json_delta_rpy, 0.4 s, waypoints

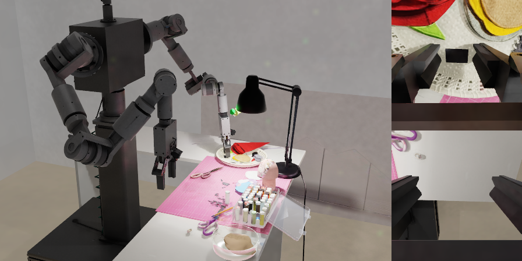R 397 -474 262, 0 0 -100, 0 -100 0, 74. L 363 370 26, 10 5 -99, 45 -89 0, 39. Camera 931 -1680 922, -32 88 -34, 94 34 0

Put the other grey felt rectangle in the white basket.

{"right": {"position": {"x": 0.0, "y": 0.0, "z": -0.1}}, "left": {"position": {"x": 3.1, "y": -16.7, "z": 40.4}, "rotation": {"roll": -0.2, "pitch": 0.2, "yaw": -3.3}, "grip": 0.53}}
